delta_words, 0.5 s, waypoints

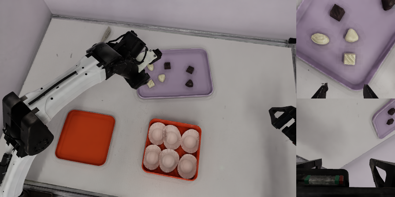R 390 583 159, -3 75 66, -78 -43 45, 90. L -32 669 348, 34 91 24, 56 0 -83, 45. Camera 758, -1 93 37, 100 1 0

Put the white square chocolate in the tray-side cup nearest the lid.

R right 0 L right 29 down 75 away 11 tipnear 1 cw 2 tipleft 2 close 1
